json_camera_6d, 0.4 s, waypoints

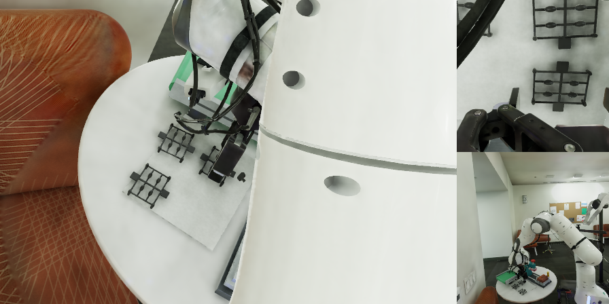R -10 12 961, -39 61 69, 28 -63 72, 88. Camera 702, 40 -60 -69
{"arm": {"position": [-0.010, 0.012, 0.961], "rotation": [-0.878, -0.474, -0.071, 0.282, -0.631, 0.723], "gripper": 0.088}}

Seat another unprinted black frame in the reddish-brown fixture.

{"arm": {"position": [-0.017, 0.018, 0.970], "rotation": [-0.859, -0.510, -0.053, 0.319, -0.613, 0.723], "gripper": 0.088}}
